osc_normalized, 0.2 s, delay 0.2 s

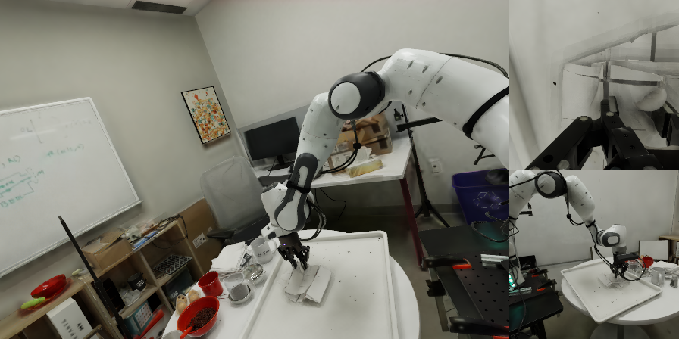R 608 -228 53, -1 -1 -100, -97 26 0, 37. Camera 301 557 653, 39 -90 -21, -89 -31 -34

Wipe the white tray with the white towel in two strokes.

[-0.025, -0.193, -0.002, 0.001, -0.001, 0.018, 0.99]
